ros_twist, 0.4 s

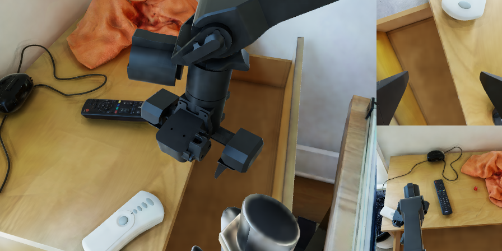R 365 122 70, 6 10 -99, 98 -17 5, 86. Camera 236 430 503, 29 -62 -73, -91 -42 0

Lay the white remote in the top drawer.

twist: {linear: {x: 0.101, y: 0.156, z: -0.003}, angular: {x: 0.07, y: 0.06, z: -0.21}}
gripper: {position: 0.086}
